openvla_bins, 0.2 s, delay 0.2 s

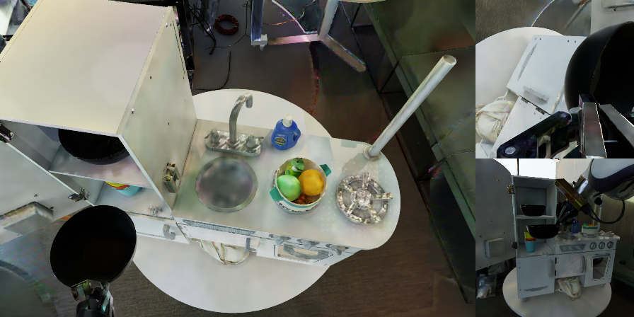R -256 245 575, -28 -18 94, -30 -92 -27, 3. Camera 1210, 0 -45 -89

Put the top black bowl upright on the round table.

131 137 142 128 129 129 0
